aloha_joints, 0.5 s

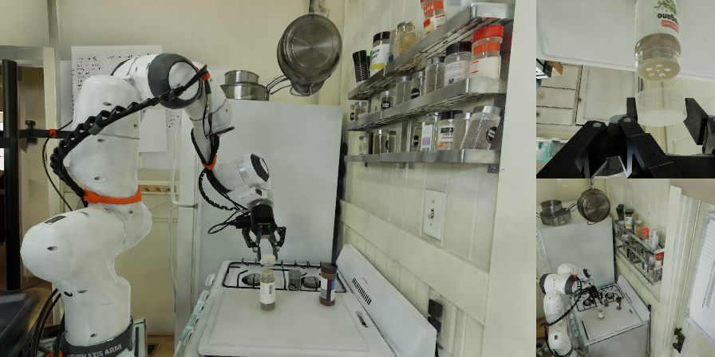R joints -33 6 62 -128 -36 94 147, 405 65 189, -15 -68 -71, 98 -21 0, 43. Camera 76 -599 473, 43 90 -8, 90 -43 5
[-0.569, 0.099, 1.090, -2.240, -0.625, 1.640, 2.571, 0.49]

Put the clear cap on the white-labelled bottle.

[-0.545, 0.143, 1.069, -2.282, -0.685, 1.697, 2.669, 0.35]
